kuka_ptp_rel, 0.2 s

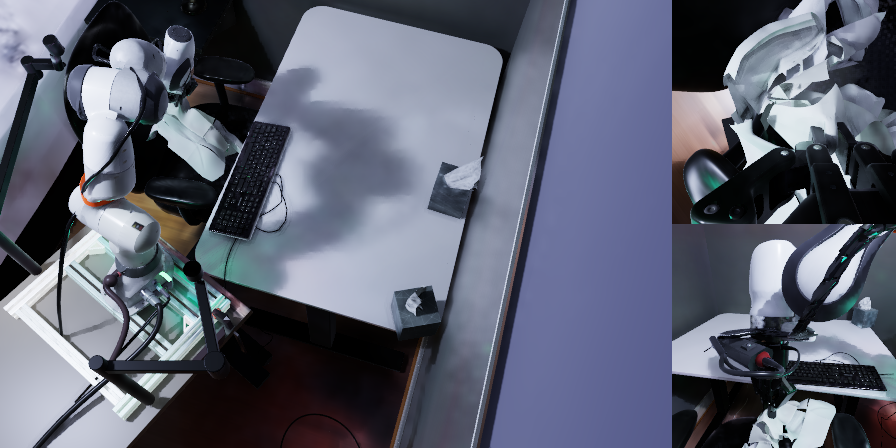R joints 7 20 25 -125 11 145 127, 460 339 123, -11 25 -96, 95 -25 -18, 10. Camera -188 -884 1710, 35 29 -89, 64 -77 0

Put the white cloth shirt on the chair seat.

PTP_REL {A1 0.89, A2 3.07, A3 -1.62, A4 0.17, A5 -1.99, A6 2.82, A7 0.21}
GRIP(0.0)
